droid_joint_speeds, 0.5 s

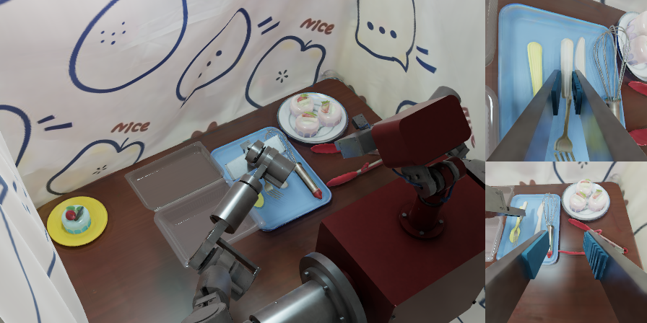R joints 149 -93 -109 -120 4 139 23, 385 -210 186, 64 -1 -76, -3 -100 -1, 42. L joints -131 -113 152 -60 -8 69 -65, 532 -42 55, 46 -32 -83, -11 -95 30, 13. Camera -305 516 1274, 54 -34 -77, -53 -85 0

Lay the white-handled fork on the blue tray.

[0.00, 0.00, 0.00, 0.00, 0.00, 0.00, 0.00, 0.44, 0.01, -0.06, -0.01, 0.23, -0.02, -0.13, 0.03, 0.90]
